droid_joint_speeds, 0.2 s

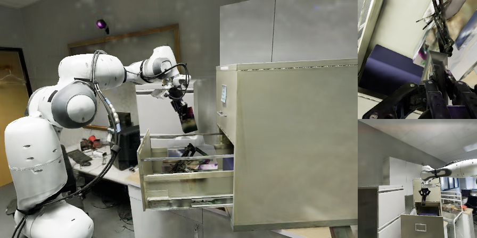R joints 5 -1 -7 -90 -8 104 28, 613 -57 527, 24 -13 -96, 49 87 1, 19. Camera -177 -554 752, 81 53 -24, 54 -84 -5

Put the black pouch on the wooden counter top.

[0.09, -0.19, 0.11, -0.15, 0.05, 0.00, -0.11, 1.00]
